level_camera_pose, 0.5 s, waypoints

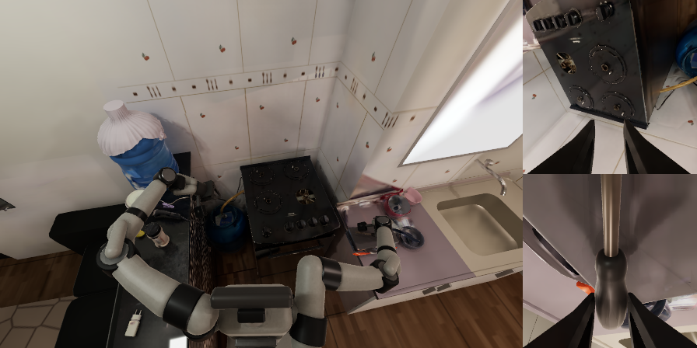R 593 1115 489, 35 93 -7, 20 0 98, 27. L -212 807 537, 49 85 21, -87 49 7, 23. Camera 1159, -2 77 63, 100 3 0
R648779372535593493520500598027 L447702384549585521413549507023

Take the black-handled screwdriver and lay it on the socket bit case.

R649782372534594494518500598021 L447702384549585521413549507024
